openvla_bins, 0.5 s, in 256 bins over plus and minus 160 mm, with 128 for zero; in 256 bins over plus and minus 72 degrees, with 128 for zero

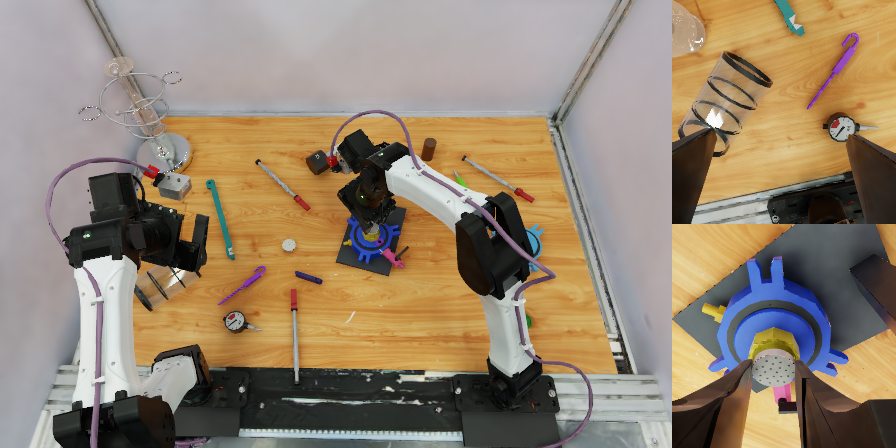R 77 -1 1021, -15 31 94, 78 -54 30, 31. L -296 49 854, 18 -6 98, 96 22 -16, 93. Camera 962, -2 -50 -86

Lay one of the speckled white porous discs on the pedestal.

129 130 130 127 129 128 0 128 128 128 128 128 128 255
